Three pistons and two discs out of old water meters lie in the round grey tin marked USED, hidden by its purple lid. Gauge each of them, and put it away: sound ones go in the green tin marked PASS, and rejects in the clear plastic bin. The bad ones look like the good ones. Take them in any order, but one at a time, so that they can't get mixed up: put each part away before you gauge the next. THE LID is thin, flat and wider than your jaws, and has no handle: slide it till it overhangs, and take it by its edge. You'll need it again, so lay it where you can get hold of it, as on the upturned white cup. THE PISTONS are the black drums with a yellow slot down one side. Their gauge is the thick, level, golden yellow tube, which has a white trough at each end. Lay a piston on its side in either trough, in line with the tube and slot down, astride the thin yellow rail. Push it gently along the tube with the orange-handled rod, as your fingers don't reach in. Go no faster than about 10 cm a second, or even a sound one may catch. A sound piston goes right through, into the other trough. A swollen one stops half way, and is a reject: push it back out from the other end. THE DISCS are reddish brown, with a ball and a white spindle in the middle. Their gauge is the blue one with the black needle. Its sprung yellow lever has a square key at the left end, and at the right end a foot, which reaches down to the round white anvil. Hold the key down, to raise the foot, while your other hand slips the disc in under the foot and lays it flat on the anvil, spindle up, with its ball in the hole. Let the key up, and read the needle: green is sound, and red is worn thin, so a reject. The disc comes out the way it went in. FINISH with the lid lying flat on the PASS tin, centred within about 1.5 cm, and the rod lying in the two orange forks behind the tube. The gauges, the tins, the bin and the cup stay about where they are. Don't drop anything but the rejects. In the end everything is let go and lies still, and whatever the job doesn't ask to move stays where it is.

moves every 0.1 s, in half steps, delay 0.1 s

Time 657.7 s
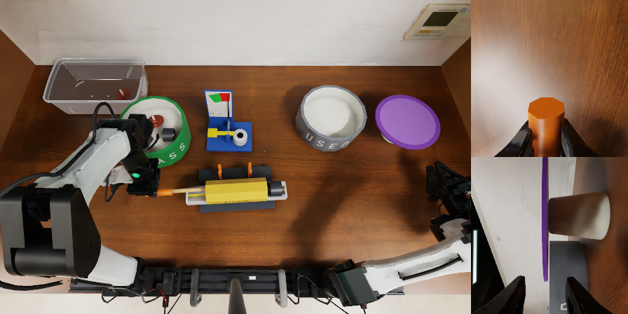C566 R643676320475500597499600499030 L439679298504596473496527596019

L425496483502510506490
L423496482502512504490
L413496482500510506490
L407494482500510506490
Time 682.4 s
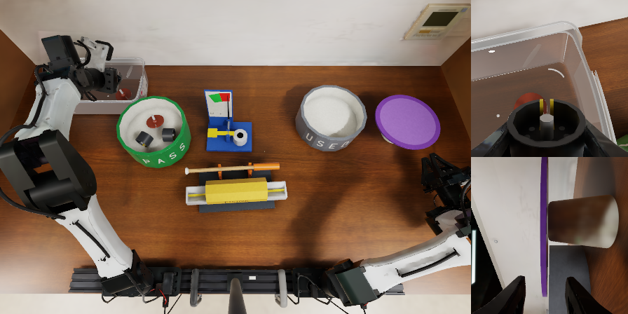C566 R641676326475501597500600499030 L403658388507571570598508482044

L457578564499468486490
L466572546497474488490
L474570539496478492490
L480568535496480494490
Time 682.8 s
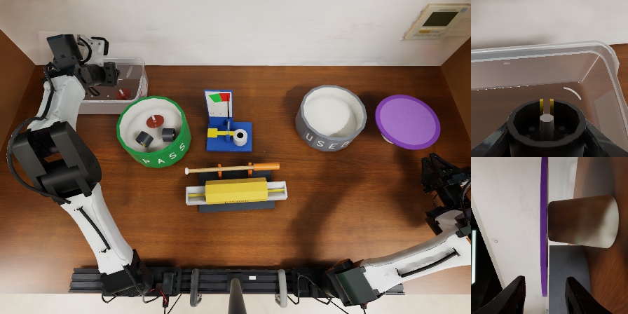C566 R641676326475501597500600499030 L398663397504568573600502493044

L482568535496482496490
L485572529494484496490
L489568523492486498490
L491566516492488498490
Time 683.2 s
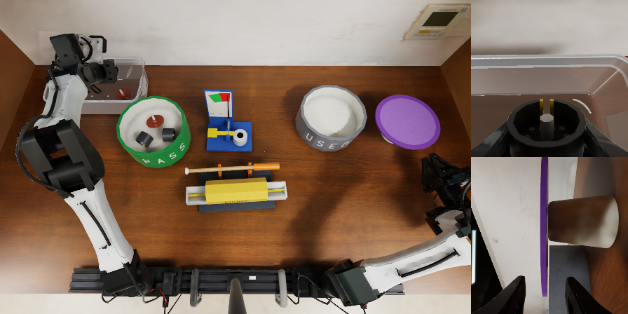C566 R641676326475501597500600499030 L396665401501567574600500499044

L495566512492490500490
L498572510490492498490
L500576510490492498490
L500576510490492498490
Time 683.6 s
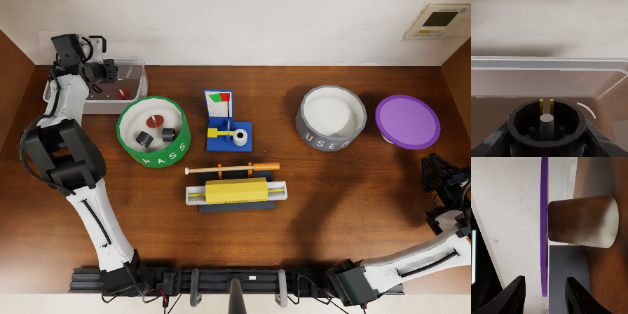C566 R641676326475501597500600499030 L394666403499567574600500501044

L502570508490494498490
L502562508492494500490
L504556508492494500490
L504556506492494500490
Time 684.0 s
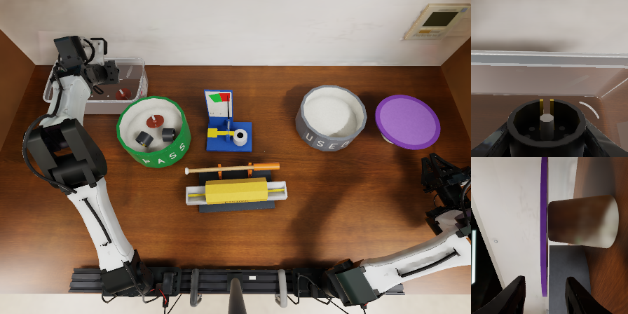C566 R641676326475501597500600499030 L394669403499568574600499502044

L506556506492496500490
L506558506492496500490
L506552504492496500490
L506532502
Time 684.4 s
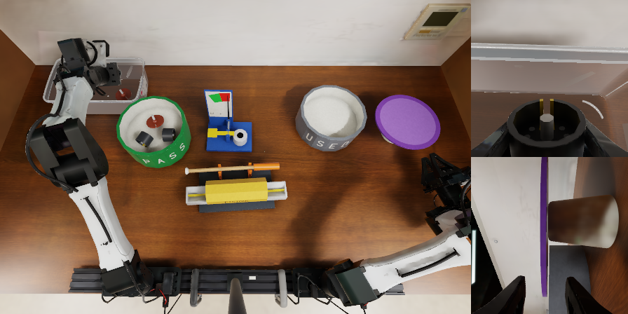C566 R641676326475501597500600499030 L394673404498569572600500503044

L502506502
L498494502
L498494502
L498494502
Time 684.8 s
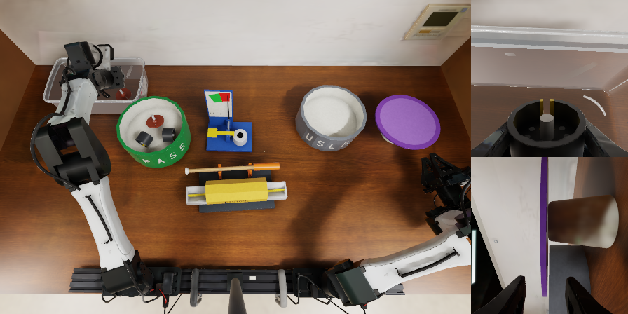C566 R641676326475501597500600499030 L395677404497571571600500504044

L500494500
L500496500
hold
hold
R497498514 L500498500500502498519
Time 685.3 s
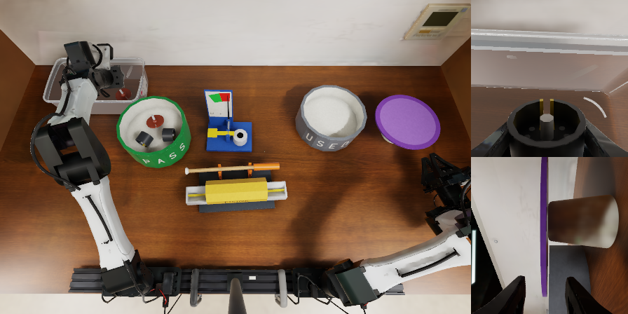C566 R641676326475501597500600499030 L395676404497570571600500505044

R491498528 L500498500500502498519
R490498541 L498500500500500500512
R494498542 L500504498
R500500538 L500502496
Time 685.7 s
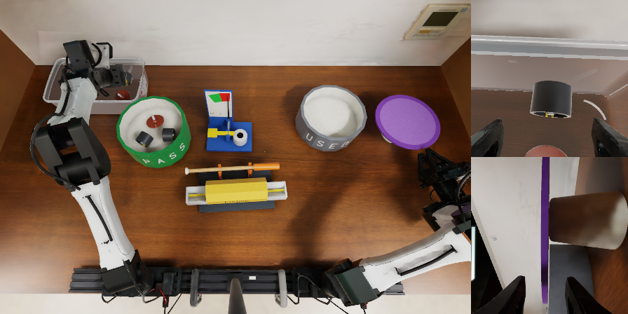C566 R639675330473500596501600500030 L394675404496570572600500505062

R502502534500506502500 L500498496
R505504522500506502500 L500484496502500500500
R507504512500506504500 L500468498506500502500
R510502504 L498454498508500502500
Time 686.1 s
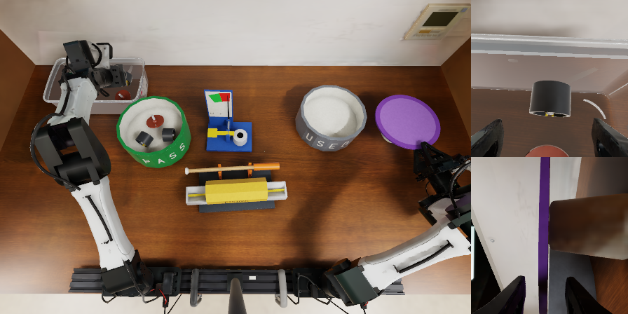C566 R637675335473500596501600500030 L394675404496570571600500505062

R510500502 L498446500508500502500
R508500502 L498440500510500504500
R508498502 L498434500510500504500
R508498502 L498432500510500504500
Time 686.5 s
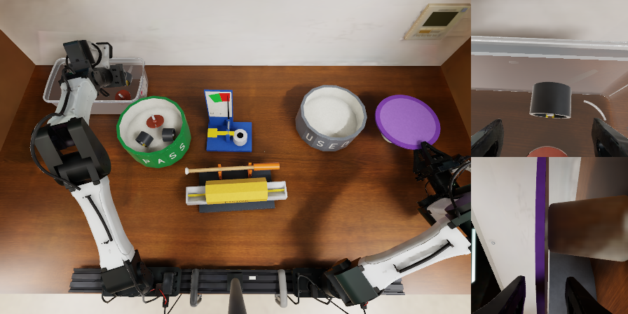C566 R638676336474500596500600500030 L394675405496570572600500505062

R506498500 L498426500510500504500
R502500500 L500420498510500502500
L498414496508500502500
L498410498510500502500
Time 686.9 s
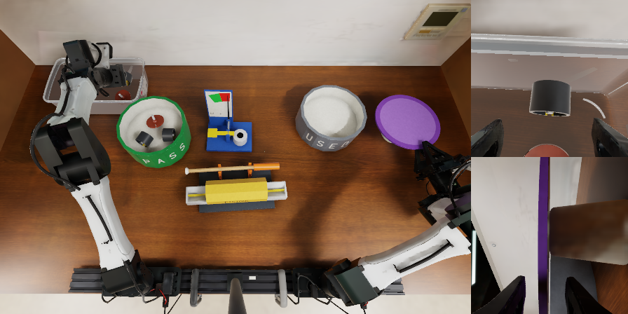C566 R639675336475500597500600500030 L395675404497571571600500505062

L498414502512500503500
L498422500512500503500
L498430500510500504500
L498434498510500502500
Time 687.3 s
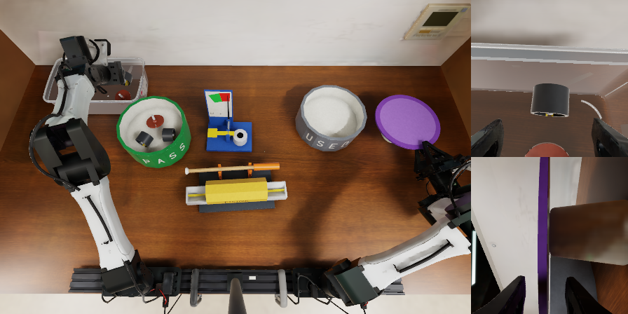C566 R639675336475500597500600500030 L395672404497570571600500505062

L498434500510500502500
L498434500510500504500
L498442500510500502500
L498460500506500502500
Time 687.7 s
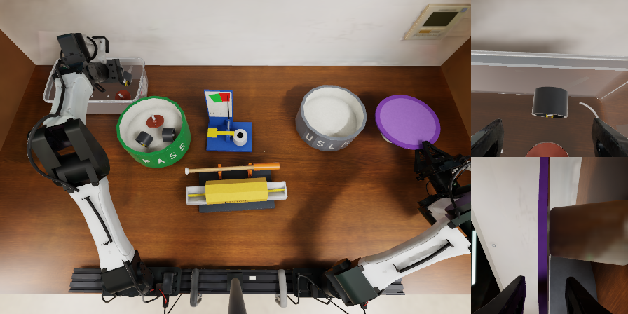C566 R639675336475500597500600500030 L395667404496569572600501505062

L498486500
L500508500
L500516498
L500516500
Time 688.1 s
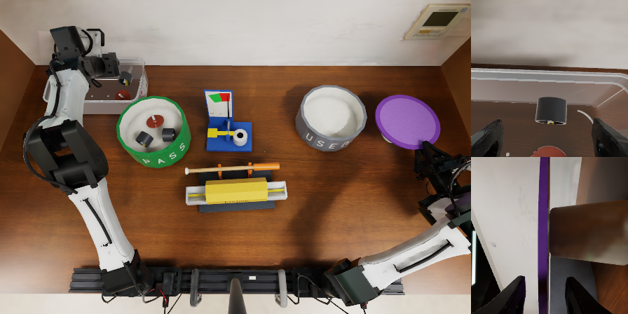C566 R639675336475500597500600500030 L394662404495566575600502505062

L500514500
L502516500
L500514500
L500514500
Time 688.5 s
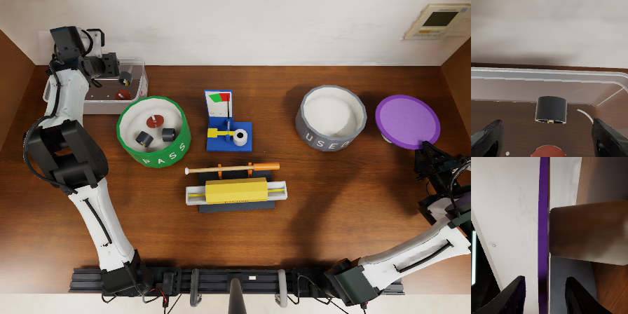C566 R639675336475500597500600500030 L395662404496567574600502505062

L500514500
L500512500
R500502498498500500469 L497506472498496498500
R500502500498500500469 L491500444496494496500
R500494500500500498490 L486484419494490496500
R500486498500500498495 L470444417504486500500
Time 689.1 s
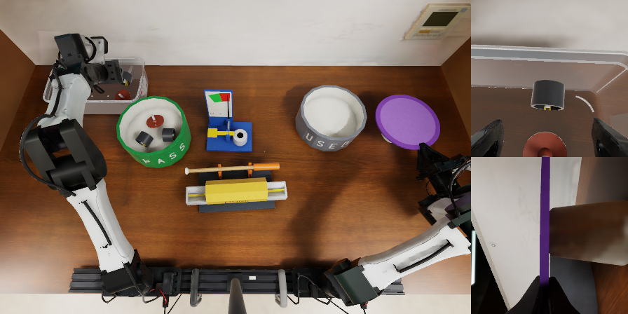C566 R639675336475500597500600500005 L395667399496571571600500505062

R498480498502500498495 L464420424510484504500
R490464496500500500495 L464424420510484504500
R482450495498498502495 L468442415506484504500
R476436493498498502495 L468458415502484502500
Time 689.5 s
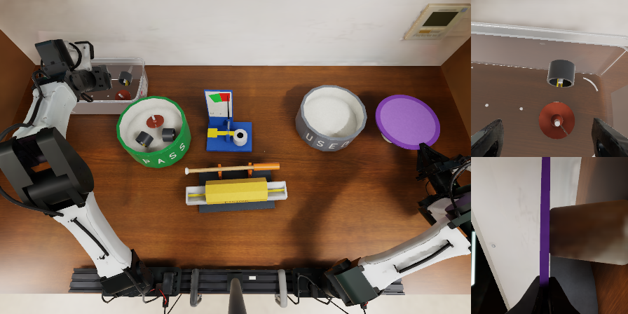C566 R639675336475500597500600500005 L391660389493569572599500510062

R454430494 L466460416502484504500
R434426495506498490495 L466458416504482504500
R422424500507498488495 L466456416504482504500
R418424502507498486495 L466454416504482504500
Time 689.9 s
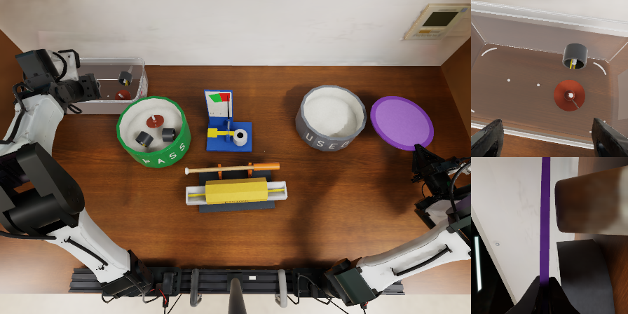C566 R630671333475502597493600496005 L387654374488568572598499518062

R422428500507500488495 L466456414502482504500
R426430497509502486495 L468462413502484504500
R426434495509504486495 L470466411500484504500
R424438494507504488495 L472470407498484504500
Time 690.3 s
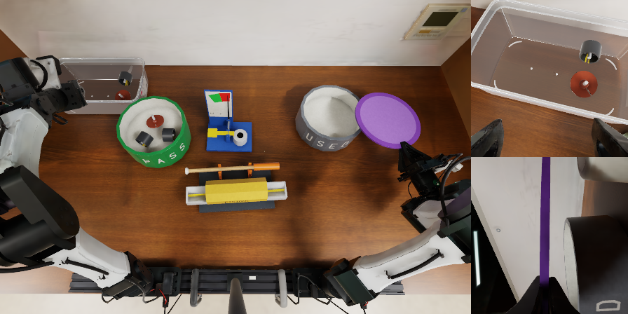C566 R616666332474502596494600496005 L381647363481566572597500525062

R426438493507504488495 L474472409498484504500
R426436493509504486495 L474472409498484504500
R424438494511504485495 L472474409498486504500
R426442493511504485495 L474476411498486504500
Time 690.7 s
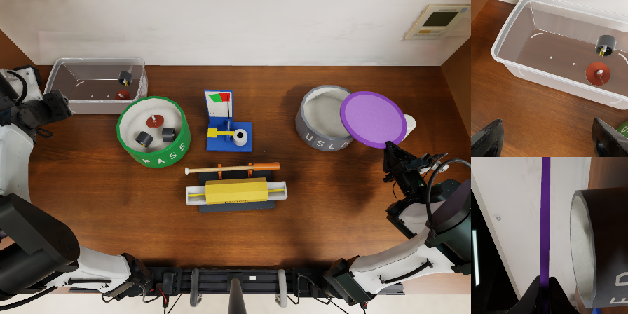C566 R604662331474503597494600495005 L377642351476566571595500532062

R426444491509504488495 L476478411498486502500
R425444489512504489495 L478480411496488502500
R427444489512504489495 L480482415496490502500
R425450489510504492495 L487488427498492500500
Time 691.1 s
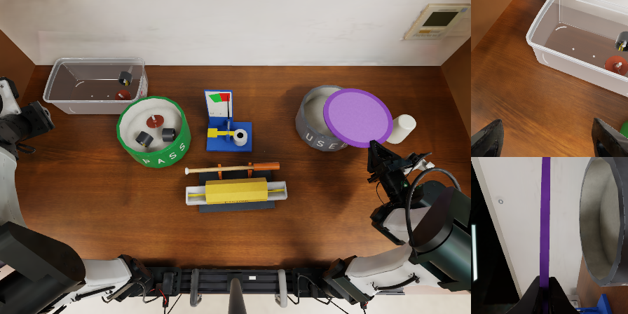C566 R590657329474503596496600496005 L371637338469566568591501541062

R427448489512506491495 L493494436498494498500
R429450489512506491495 L495498442498496496500
R431454489510508494495 L502504460
R429454489510508496495 L507506478
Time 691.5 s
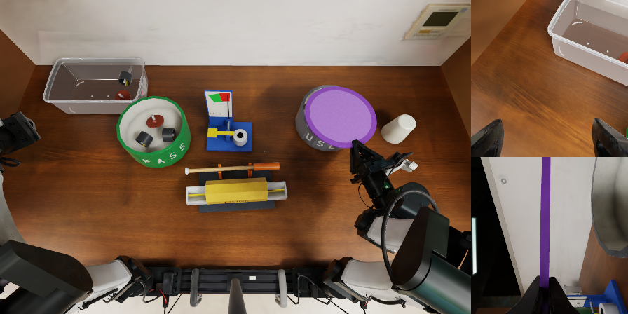C566 R574652327472502596498600498005 L367633327465567565588501547062

R433452489512508495495 L513510487
R435456489512510495495 L512512489
R433460489510512498495 L511512487
R437462489510512498495 L509510488
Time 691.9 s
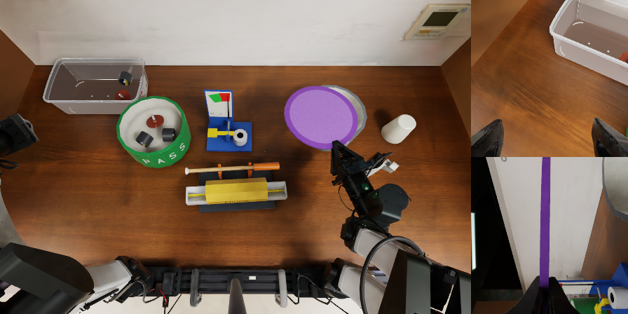C566 R561649325471502596499600498005 L367633326465567566588501547062

R442464491510514500495 L508506492
R444466493508516500495 L504502496
R446472493506516500495 L502502498
R448470492508518500495
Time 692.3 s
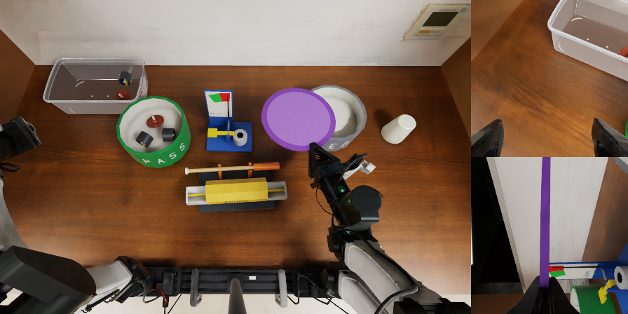C566 R544647323469504595500600496005 L368634325466567565589501546062

R448468492508520502495
R450468494506520502495
R450460496508520502495
R448450500512520503495
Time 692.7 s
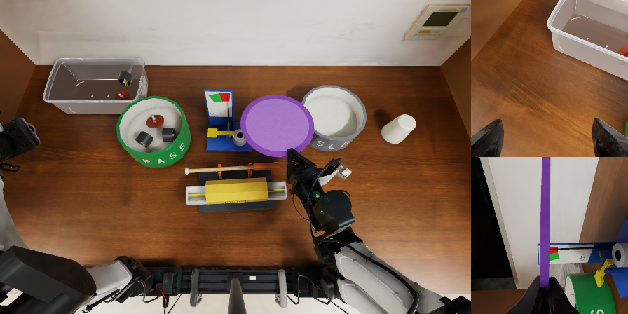C566 R531649319469508595503600493005 L368634325466568565589501546062

R444444505514520505495
R440444505514520507495
R438442505512520507495
R438442503512518509495
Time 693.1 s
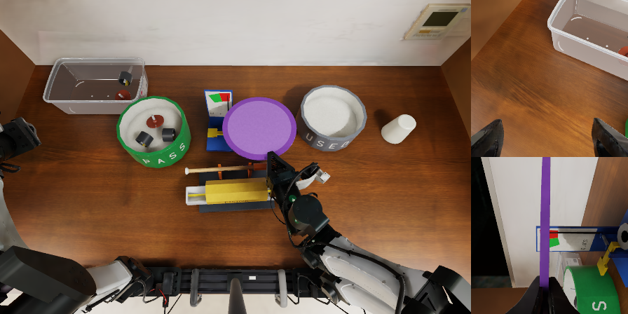C566 R519649318471508595505600493005 L368634325466568565589501546062

R436444501513516511495
R434448499513516511495
R432452499511514512495
R430454497509514512495
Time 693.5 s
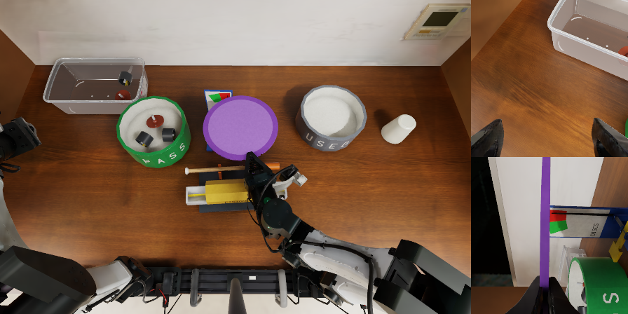C566 R504647316474506596505600495005 L368634325466568565589501546062

R428456497509514512495
R426456497509512512495
R426460497509510512495
R424464496507510512495
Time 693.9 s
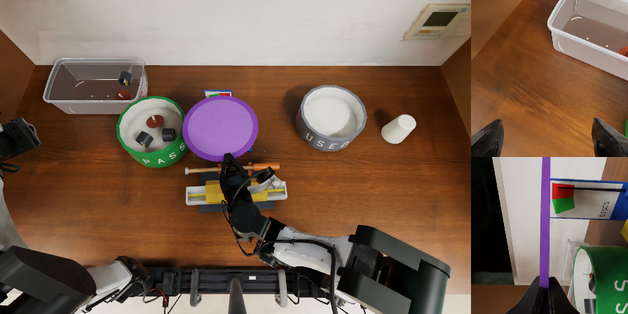C566 R492646315476505597505600496005 L368634325466568565589501546062

R424466496507510512495
R420470496507508512495
R420474498504508510495
R422476496504508510495
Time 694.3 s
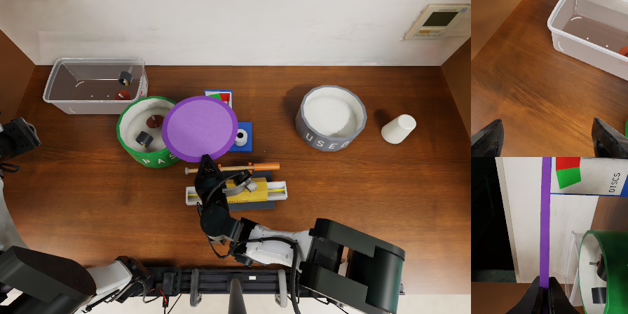C566 R477646314479503598503600498005 L368634325466568565589501546062

R420478498504506510495
R418486500502506508495
R420490502502506506495
R420494504502504506495
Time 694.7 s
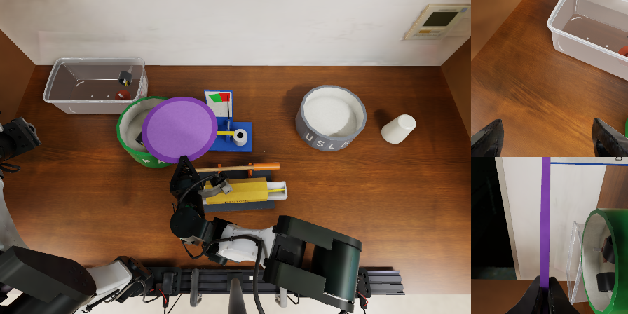C566 R465647314480502598502600499005 L368634325466568565589501546062

R420498506502504508495
R424502506502504506495
R428512511502504506495
R431518517502504506495
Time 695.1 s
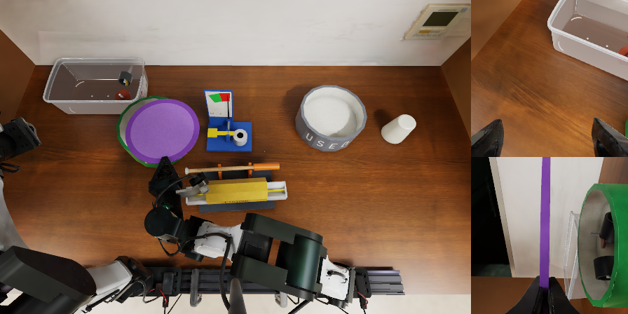C566 R451652316482502598502600499005 L368634325466568565589501546062

R437520519502504506495
R449520522502502506495
R463512524502502506495
R471506523502502506495
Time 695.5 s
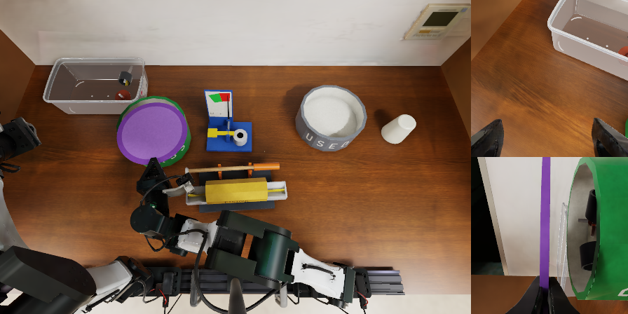C566 R442661319482502598503600498005 L368634325466568565589501546062

R473500521502500506495
R477494521502500508495
R483488521502500508495
R487486521502500508495
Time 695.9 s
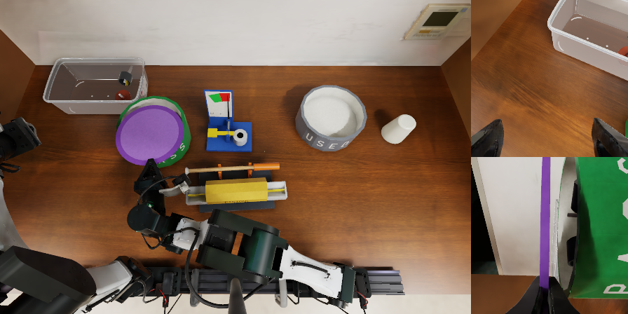C566 R438666320483502598503600498005 L368634325466568565589501546062

R489486519502500508495
R489488517504500508495
R487488517504500510495
R487488517504500510495
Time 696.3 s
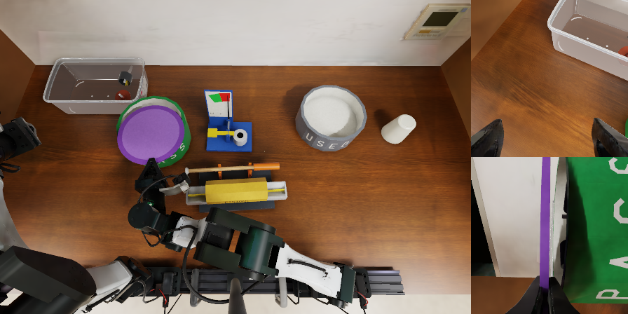C566 R438668322484502599503600498005 L368634325466568565589501546062

R489480515502500508495
R491474514502500508495
R491468512504498510495
R490470510502498508495
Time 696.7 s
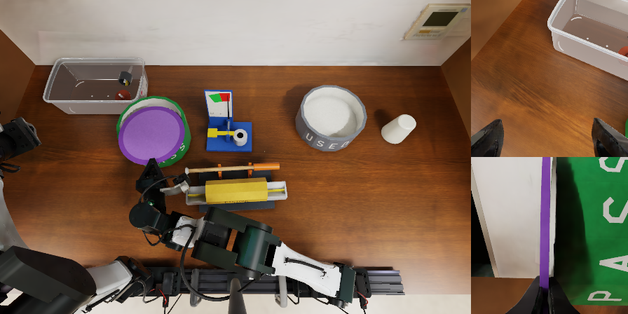C566 R438670322484502599503600498005 L368634325466568565589501546062

R490470510502498508495
R490470510502500508495
R492472508502500508495
R494478506
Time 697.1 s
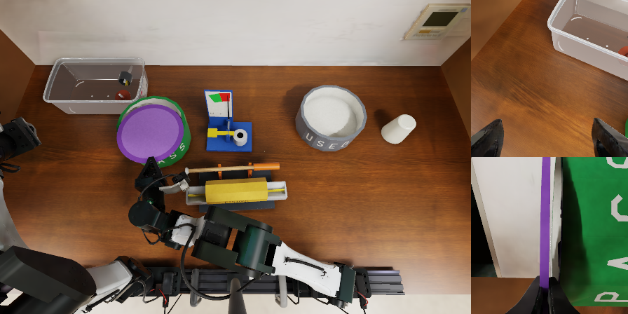C566 R437668323484501599501600499005 L368634325466568565589501546062

R498488502
R498488500
R498490500
R498490500
R500490500
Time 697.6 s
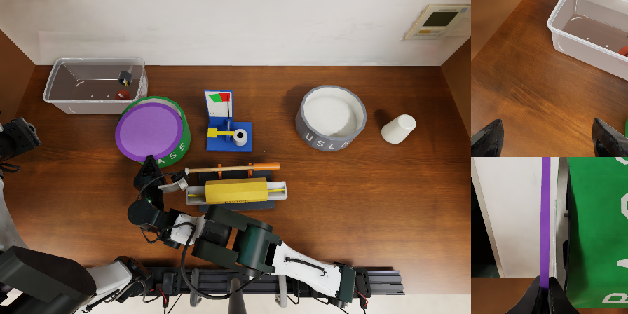C566 R437667324484501599500600499005 L368634325466568565589501546062

R500492500
R500494500
R500492500
R500492500
R500494500
R500494500
R500494500
R500494500
R500494500
R500494500
R500502502
R500508504
R502512508
R502518508
R502520508
R500528506
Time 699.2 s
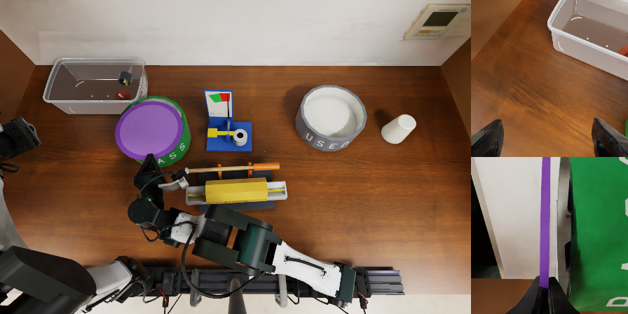C566 R437667325484500599499600499005 L368634325466568565589501546062

R500534504
R500536502
R500540502
R500542500498500494495
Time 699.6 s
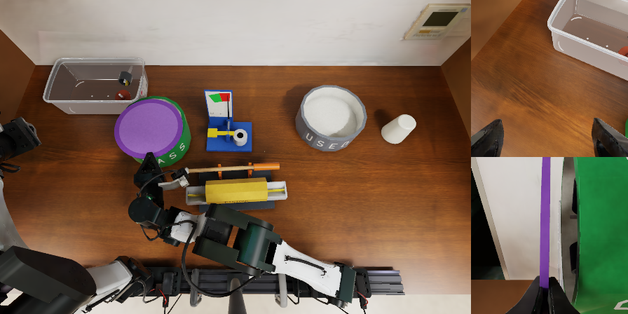C566 R437666325484499599497600500005 L368634325466568565589501546062

R500542500498500494495
R500542500498500494495
R500544500498500494495
R502542500498500494495
R502534500498500494495
R502516500
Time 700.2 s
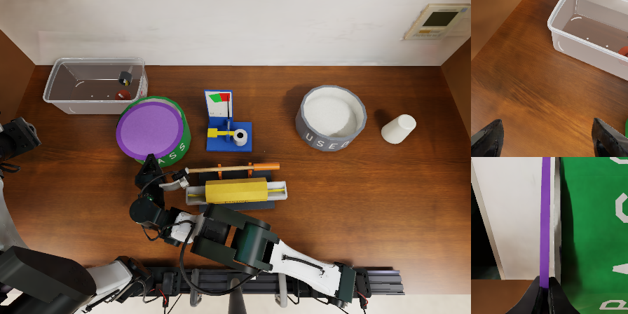C566 R437670325484500599499600499005 L368634325466568565589501546062

hold
hold
hold
R502502500500500500521 L517496485500498500460
R500502500500500500521 L535494468502498500460
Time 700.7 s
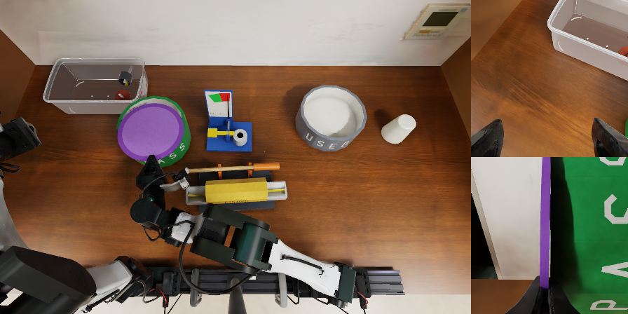C566 R437671325484501599500600499005 L368634325466568565589501546062

R502504498500500498515 L552494456502498502460
R506506496500498496500 L560494449500498500478
R507504478498496492500 L562502451500496496495
R510504459497492488500 L560504455502494494500
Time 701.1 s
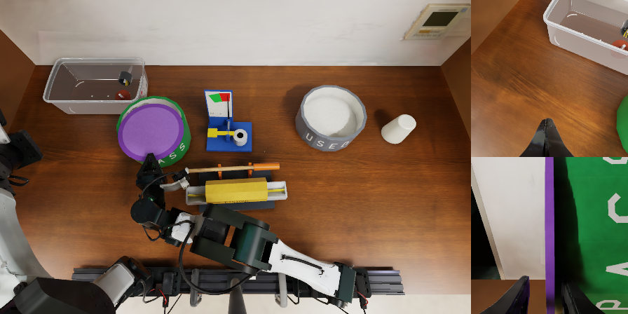C566 R437670325484500599498600500025 L376632317465566567589501546000

R515488445497490488500 L564508459501490482500
R511456437498490492500 L566510461501486474500
R515426441500490494500 L566514465500480464500
R526406455500492498500 L567518467500478456500
